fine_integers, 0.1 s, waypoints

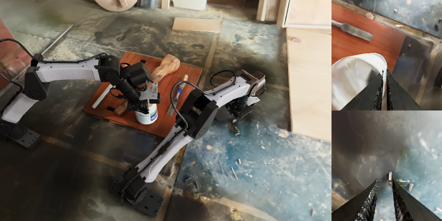R 493 -534 44, 17 -7 -98, -56 -83 -4, 30. L 290 -190 117, 11 -39 -92, -91 -42 7, 8. Camera -117 -481 776, 54 27 -80, 43 -90 -1
49253,-53395,4392,29734,-9133,2895,3031,29020,-18959,11681,23947,-15129,4440,761

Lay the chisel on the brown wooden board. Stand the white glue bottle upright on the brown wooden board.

48870,-53908,4297,29651,-9265,2768,2980,29044,-18926,11669,23930,-15034,4293,0
